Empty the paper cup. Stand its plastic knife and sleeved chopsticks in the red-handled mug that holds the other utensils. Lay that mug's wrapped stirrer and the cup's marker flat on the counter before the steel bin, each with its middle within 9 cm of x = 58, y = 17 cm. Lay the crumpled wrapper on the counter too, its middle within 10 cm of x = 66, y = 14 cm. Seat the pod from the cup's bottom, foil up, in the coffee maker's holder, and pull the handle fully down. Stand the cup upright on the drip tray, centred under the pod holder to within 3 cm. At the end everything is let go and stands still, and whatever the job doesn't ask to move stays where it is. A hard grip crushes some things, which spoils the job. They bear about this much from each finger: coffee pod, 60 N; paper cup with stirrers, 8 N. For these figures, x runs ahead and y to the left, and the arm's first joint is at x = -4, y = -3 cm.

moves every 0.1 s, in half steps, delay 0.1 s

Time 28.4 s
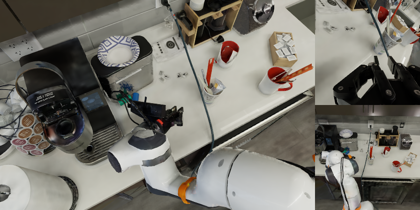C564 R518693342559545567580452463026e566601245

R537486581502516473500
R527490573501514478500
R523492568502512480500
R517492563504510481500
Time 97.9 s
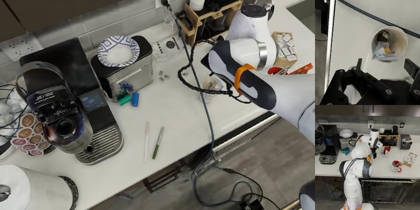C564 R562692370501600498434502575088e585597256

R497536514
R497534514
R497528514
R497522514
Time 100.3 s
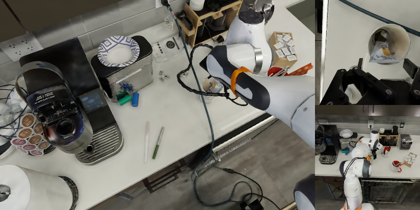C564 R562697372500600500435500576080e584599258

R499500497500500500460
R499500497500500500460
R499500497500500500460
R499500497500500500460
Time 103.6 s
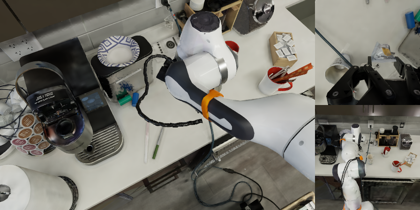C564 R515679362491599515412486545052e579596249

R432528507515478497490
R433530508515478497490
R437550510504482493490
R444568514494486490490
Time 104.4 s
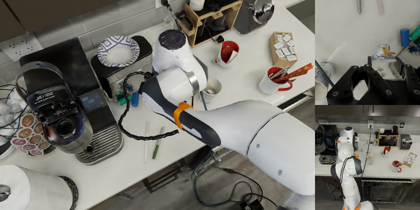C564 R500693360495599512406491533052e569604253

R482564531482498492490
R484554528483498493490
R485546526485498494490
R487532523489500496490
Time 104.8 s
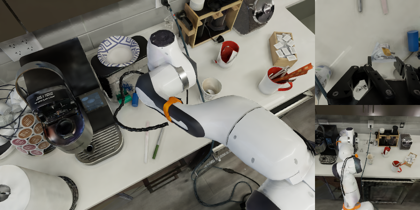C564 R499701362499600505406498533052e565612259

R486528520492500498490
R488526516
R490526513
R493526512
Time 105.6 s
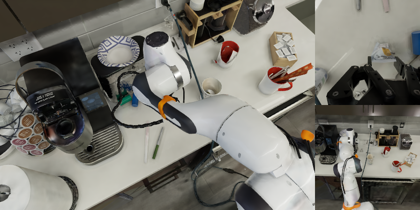C564 R498708363502600501406502533052e562619264

R493512512
R492510514
R493508512
R497508510
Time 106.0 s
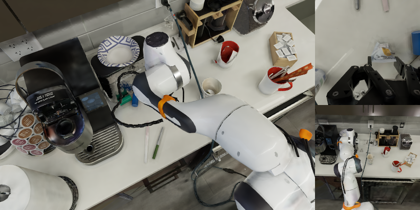C564 R497709364501600500406501533052e562620265

R498504503
hold
R500500496
R501500494
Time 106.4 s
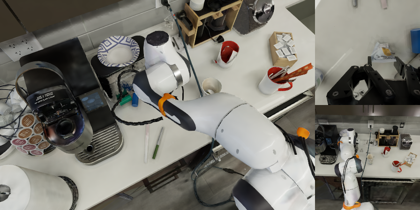C564 R497710365501600500406501533052e562621266

R501500494
R502500497
R502500497
R502500497
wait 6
R501500498500500500524
R501500498500500500524
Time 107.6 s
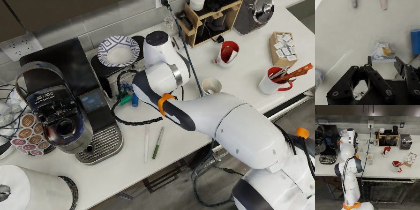C564 R497710365501600500406501533052e562622266

R501500498500500500524
R501500498502500501517
R502500501502500501509
hold
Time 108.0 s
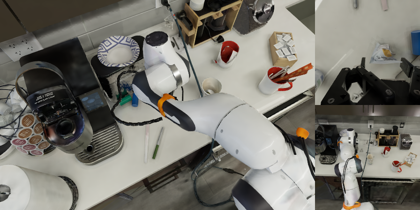C564 R497710365501600499406501533076e562622266

R501496503
R501496503
R501496503
R501496503
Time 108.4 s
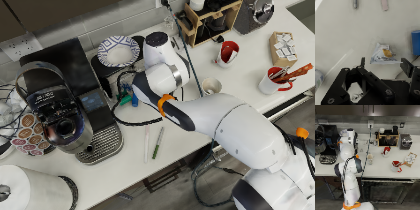C564 R497710365501600499406501533076e562622266

R502496501
R503496499
R507454500500500500512
R510412499500500500512
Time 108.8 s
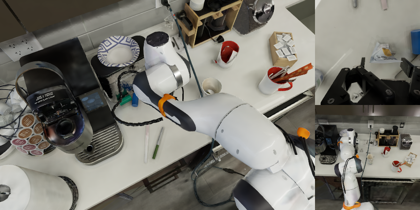C564 R497710365501600500406500533077e562620266

R522406499504486500510
R531416495506474501500
R545444494510462499500
R556468491511456497500
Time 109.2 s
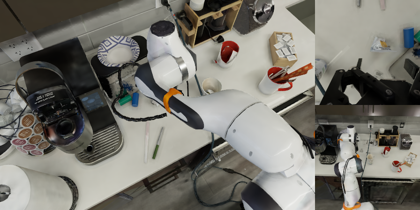C564 R498697366497600503404497526088e565615263

R560482493515452497500
R562486492515452497500
R562484492516450500500
R565480491516450500500
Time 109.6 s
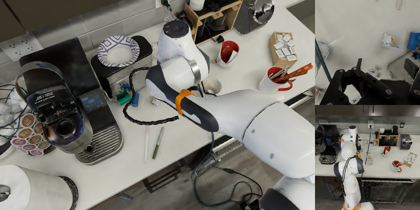C564 R506694366495599509400495503088e570607258

R565478491516450500500
R562476492516450500500
R561476491518448501500
R558476492518448501500
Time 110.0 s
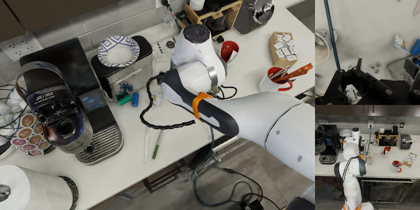C564 R514691366491598516403494478088e577599254

R555478492518448501500
R554478494517450503500
R551478495517450503500
R550480494516450504500
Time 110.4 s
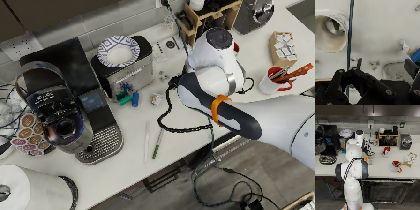C564 R522689366486597520410496457088e584594250

R547482495516450504500
R544482495518450505500
R553484496522456515500
R562484496526464524500
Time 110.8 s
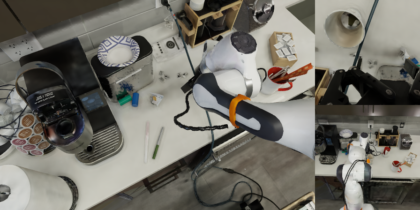C564 R530687365479595523423499436088e590590246

R575488494526470531500
R581490491529474533500
R579492490529474533500
R577494491531474534500
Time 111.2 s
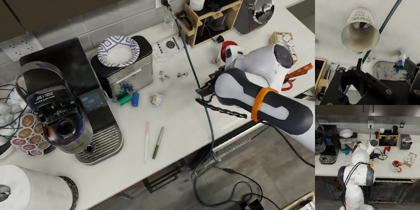C564 R543687364459586530436496423088e598587241

R570496494531474534500
R564498497531474534500
R554504499530474536500
R549508503529476537500
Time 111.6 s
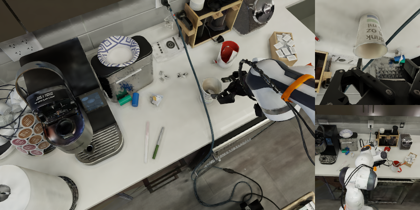C564 R555690362442573536445497416088e603585238

R542522508528484536500
R533532514523492532500
R523538520520496525500
R512538523516496521500
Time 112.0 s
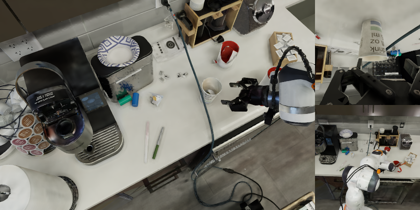C564 R563694359429558539450498413088e606586240

R503530527513496517500
R502522529511498513500
R501516531509498512500
R499510530509498512500
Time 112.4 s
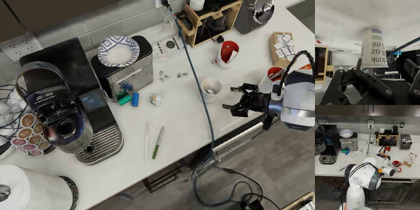C564 R566701358425551543450499413088e605588245

R499508530509498512500
R501508531510498510500
R502510529508498509500
R500506528508498509500
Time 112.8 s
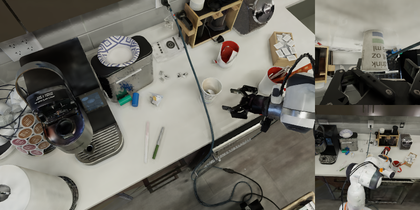C564 R567704358423546544449499414088e605589248

R497500529507496508500
R497496529506496506500
R497492530506496506500
R497490530506498506500
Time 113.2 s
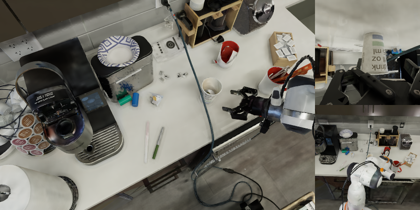C564 R567706358423545545450499414088e605590250

R496490532506498506500
R497492530
R498498524
R496500516
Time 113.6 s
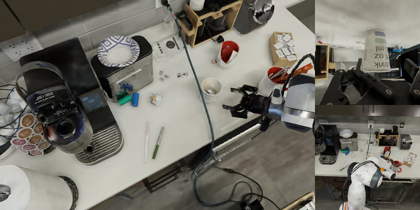C564 R567704360421542545450500413088e605590251

R496502507
R496502502
R497500498
R499498497
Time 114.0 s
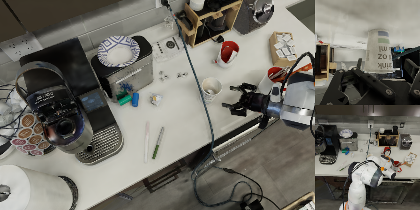C564 R567705362421542545450500413088e605591253

R500496496
R502496497
R502496497
R500496496
R500496496
R500496496
R500496496
R500498496
R500498496
R500498496
R500498496
R500498496
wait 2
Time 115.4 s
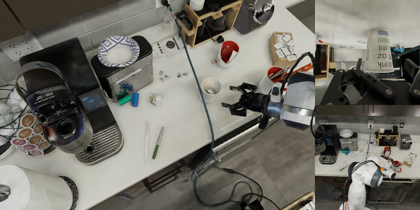C564 R567705362421541545450500413088e605591252

hold
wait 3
R488518514499496497500
R472532528499494497500
R461544540499492497500
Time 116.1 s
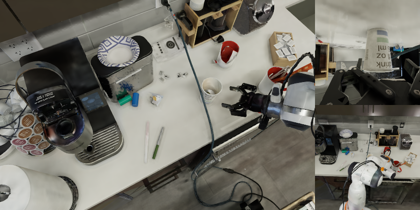C564 R566704362421541545451500413088e605591253

R458554550499490497500
R465554549499492497500
R467546546
R467536541
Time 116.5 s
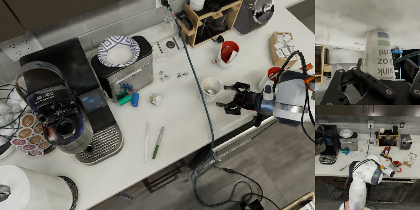C564 R561708365420542542454500411088e603594257

R474526533
R473520531
R475518527
R478518527
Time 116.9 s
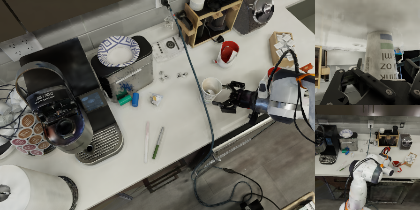C564 R558710367419542541455500411088e602596260

R476518526
R477520524
R476520526
R474520525
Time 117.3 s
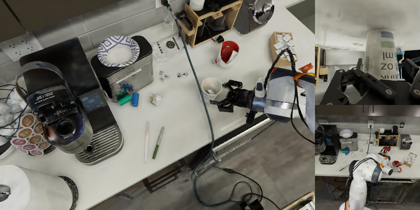C564 R555710368419542541455500411088e601596260

R480520523
R485520522
R491518520
R494518519
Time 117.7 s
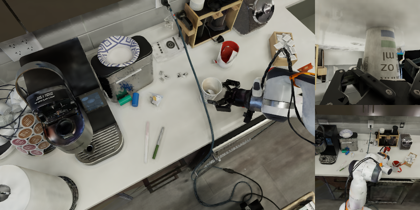C564 R553710369419542541455501411088e600597261

R496516516
R496514511
R499508506
hold
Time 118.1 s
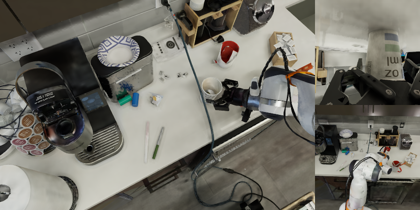C564 R552712371419542541455501411088e599598263

R504496500
R505494499
R504494498
R500494496
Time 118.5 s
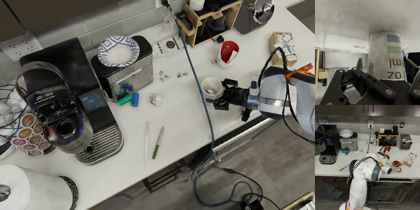C564 R552713372419543541455500411088e599599264

R499494495
R499494495
R499494495
R500494496
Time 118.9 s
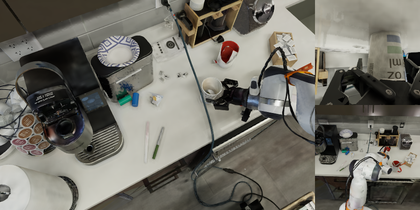C564 R552713372419543541455500411088e599599264

R500494496
R500496496
R500496496
R501498494
R501500494
R501500494
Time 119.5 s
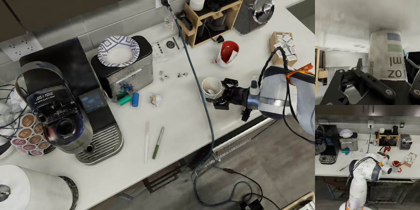C564 R552712372419542541455500411088e599599263

R500500496
hold
hold
hold
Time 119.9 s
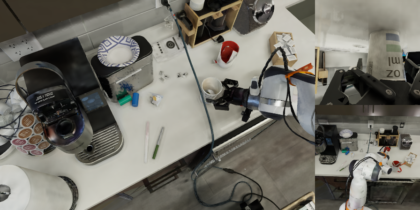C564 R552712371419543541455500411088e599599263

hold
R500502500500500500488
R500502500500500500488
R500502500500500500490
hold
